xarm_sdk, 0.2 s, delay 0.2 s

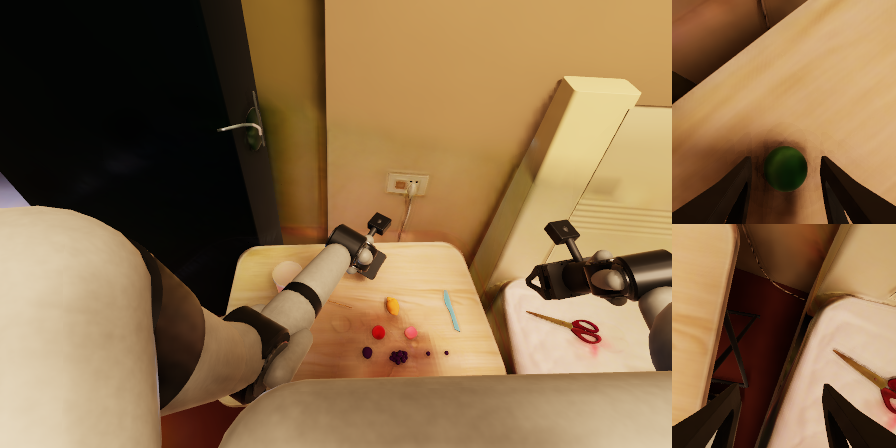R 451 -386 114, 52 9 -85, 18 -98 1, 52. L 569 -38 27, 42 -34 -84, -62 -78 0, 43. Base. Camera 62 61 702, 69 -2 -72, -2 -100 0
right.set_servo_cartesian([451.3, -385.6, 113.9, 179.5, -32.0, 10.9])
right.set_gripper_position(488)
left.set_servo_cartesian([569.3, -37.8, 26.7, -179.9, -32.7, -38.7])
left.set_gripper_position(403)
base.move(0.0, 0.0, 0.0)

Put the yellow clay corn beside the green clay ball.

right.set_servo_cartesian([451.3, -385.8, 113.8, 179.4, -31.9, 10.9])
right.set_gripper_position(490)
left.set_servo_cartesian([534.3, -30.3, 69.1, -179.2, -33.0, -35.6])
left.set_gripper_position(488)
base.move(-0.2, 0.0, 0.0)
